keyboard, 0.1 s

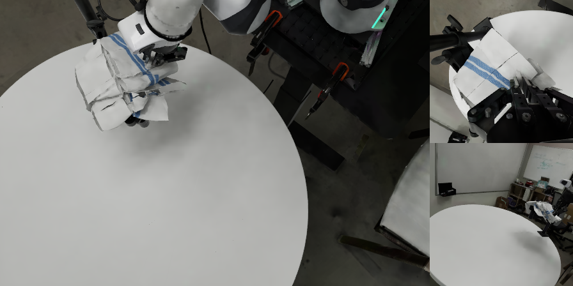R -137 1075 385, -27 96 -5, 94 25 -25, 9. Camera 1315, 0 98 18, 100 0 0

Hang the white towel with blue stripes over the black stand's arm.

> x9
